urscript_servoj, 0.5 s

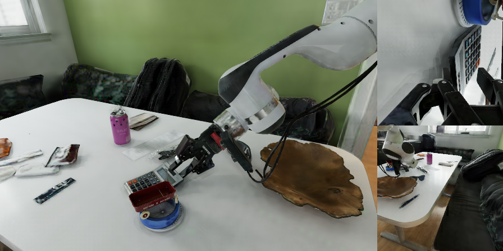R joints -33 72 54 -101 30 171 -26, 680 260 38, 29 76 -58, 18 56 81, 42. Camera 249 570 433, 70 -57 -43, -64 -77 -2
servoj([-0.5798, 1.2547, 0.9468, -1.7689, 0.5320, 2.9813, -0.4564])
rq_move(134)

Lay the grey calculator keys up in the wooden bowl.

servoj([-0.5341, 1.2672, 0.9327, -1.7270, 0.5284, 2.9953, -0.4443])
rq_move(133)
